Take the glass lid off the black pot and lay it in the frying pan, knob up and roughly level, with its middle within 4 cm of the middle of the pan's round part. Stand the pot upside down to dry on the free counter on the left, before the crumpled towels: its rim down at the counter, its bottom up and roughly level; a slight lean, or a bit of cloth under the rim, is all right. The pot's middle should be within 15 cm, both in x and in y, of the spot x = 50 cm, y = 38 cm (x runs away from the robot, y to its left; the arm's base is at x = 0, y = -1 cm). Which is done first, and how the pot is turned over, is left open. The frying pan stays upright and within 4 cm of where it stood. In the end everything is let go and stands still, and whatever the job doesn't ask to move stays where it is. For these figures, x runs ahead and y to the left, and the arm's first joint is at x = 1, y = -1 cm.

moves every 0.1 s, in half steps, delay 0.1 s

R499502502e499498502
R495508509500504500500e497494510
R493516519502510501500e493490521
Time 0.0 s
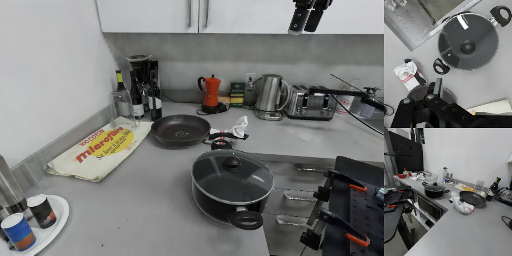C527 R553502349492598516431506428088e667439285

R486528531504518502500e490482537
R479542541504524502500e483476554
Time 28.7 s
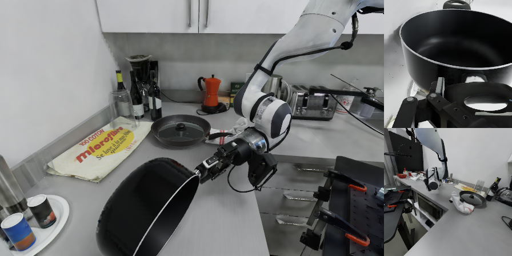C527 R509583343421512439516409461084e610467376

R560506470547450527490
R555508472552444522490
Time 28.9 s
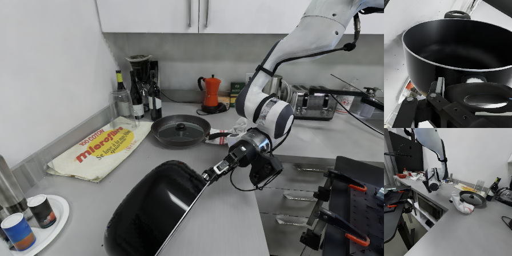C527 R515585340428515432527416453084e610467376

R547506475554440521490
R533512475556444522490
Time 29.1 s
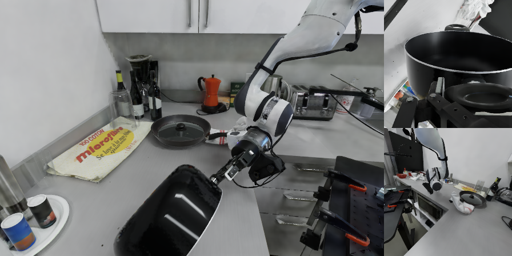C527 R520587339438521424539424447084e610465375

R525516473557446525490
R517526471557450529490
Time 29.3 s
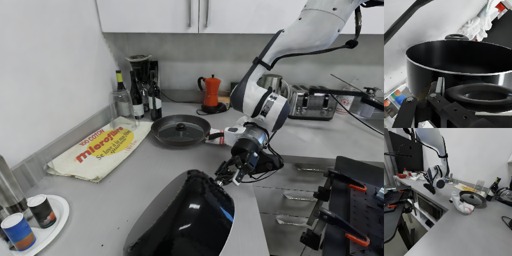C527 R522589338446528421548433444084e608464373

R513536471556454536490
R502538474555458538490
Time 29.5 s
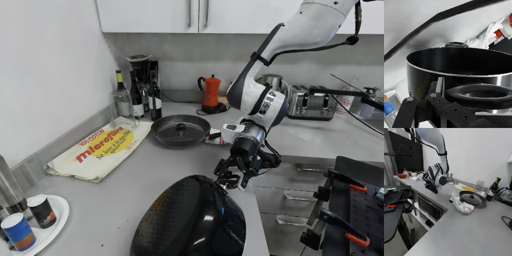C527 R524592337454537419559446441084e606462370

R495534475554462539490
R487522477551466536490
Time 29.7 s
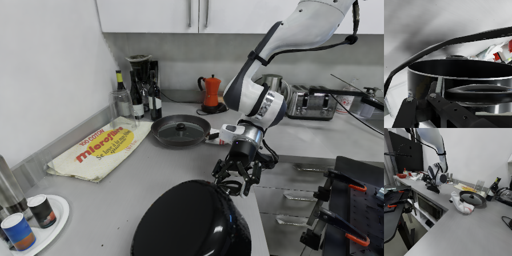C527 R525597337459546422569460440084e604461369

R481514476551468531490
R475516478550472526490
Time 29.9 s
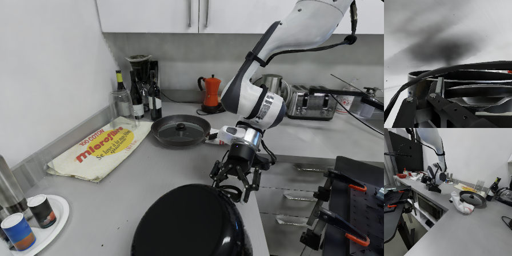C527 R525602338461555426577475441084e602461368

R472520476552476522490
R470528475547482518490
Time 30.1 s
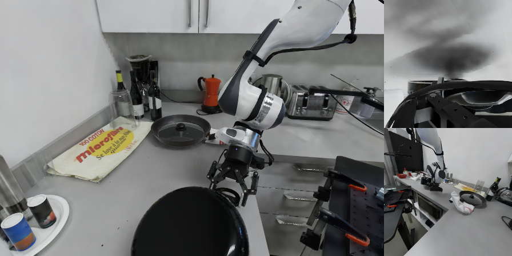C527 R524605339463564432582488444084e600461366

R469534473540488514490
R469532473527492509490e488530519
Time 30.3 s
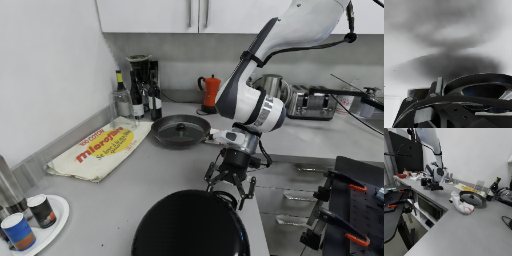C527 R522610339464574443585501448084e597461364

R470532471516496504490e492542532
R471530469507500504490
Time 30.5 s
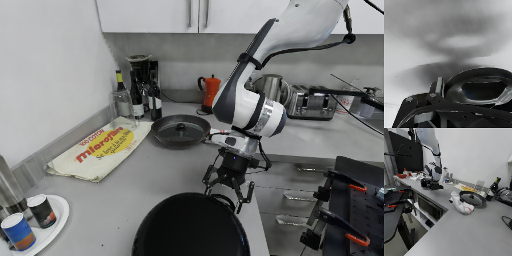C527 R522613340465578448586505449084e596462364

R472526472501500503490
R471520474496502503490
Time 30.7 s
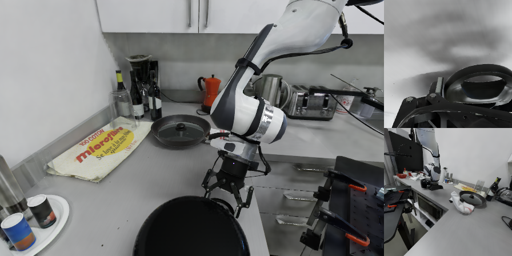C527 R522617339467582453586506449084e594465365

R468516474495500504490e505546539
R468508474495500504490e510540537
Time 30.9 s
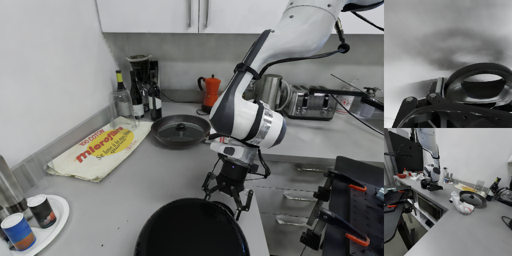C527 R522619340467583454586506450084e594467367

R469500473494502503490
R473490470491504504490
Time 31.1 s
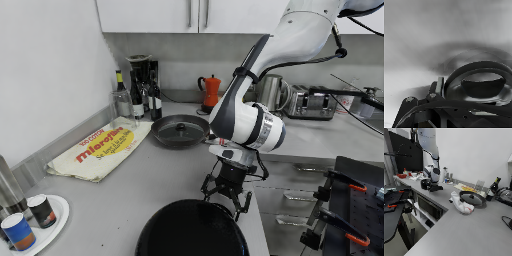C527 R521621340468584456587507450084e593469368

R472484472488504505490
R472482472490502506490e521520529
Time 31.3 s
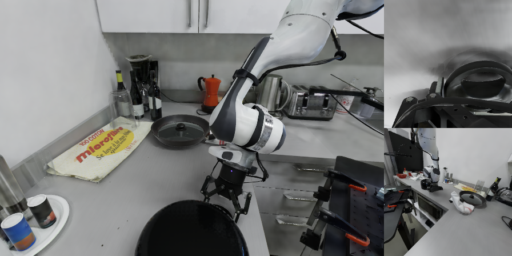C527 R521622340468584456586506450084e593470368

R472482472490502506490e525520531
R474482473490504506490
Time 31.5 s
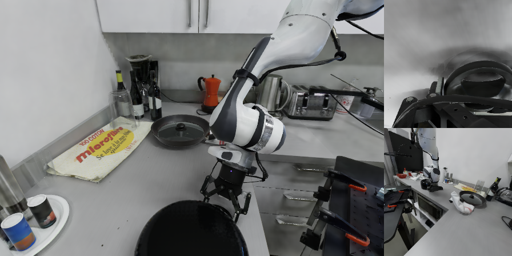C527 R520621339468584456587507450084e594471370

R479484476488504505490
R485486481491502504490
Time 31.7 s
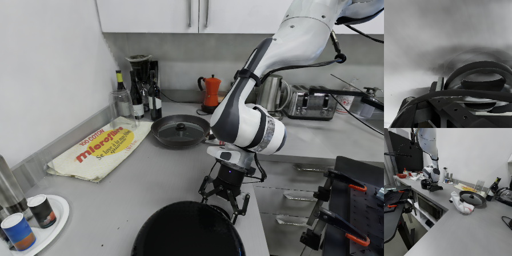C527 R519621338466582454586507449084e595472372

R490488488495500502490
R495490493
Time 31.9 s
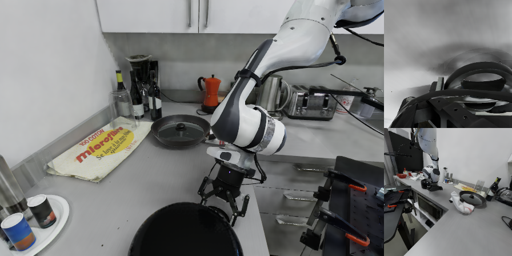C527 R518620337465581453586507449084e596473373

R496492495
R499494497
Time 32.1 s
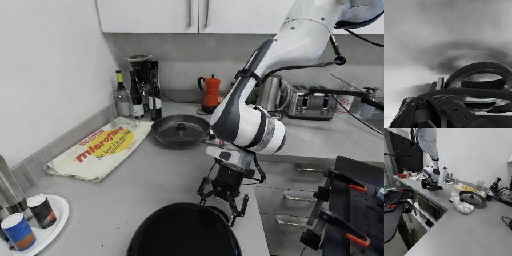C527 R518620336465581453585507449084e596473373

R501496498
R503496499
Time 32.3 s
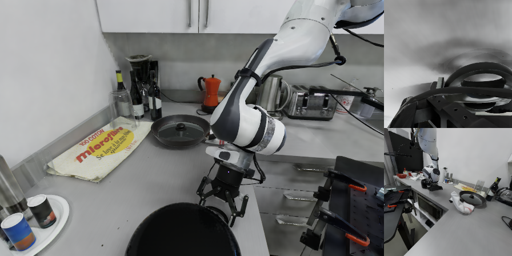C527 R517620336465581453585507449084e596473373

R502496501
R502498501
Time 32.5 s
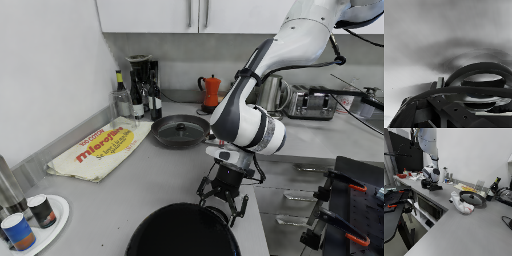C527 R517620336465581453585507448084e596473373

R504498502
R504498502
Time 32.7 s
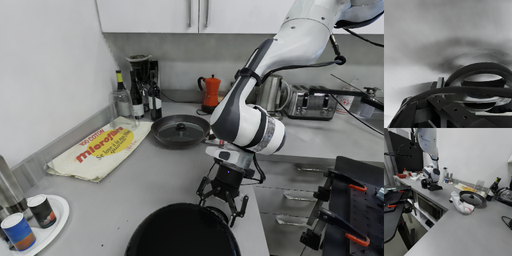C527 R517620336465581452585507449084e596473373

R504500502
R504502502
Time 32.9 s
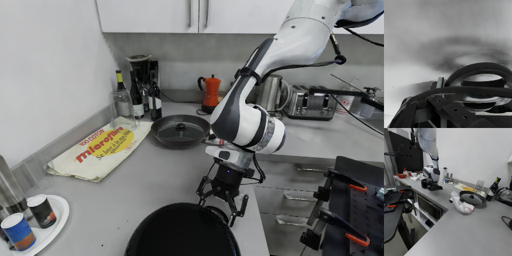C527 R517619336465581452586507449084e596473373

R504502502
R504502502
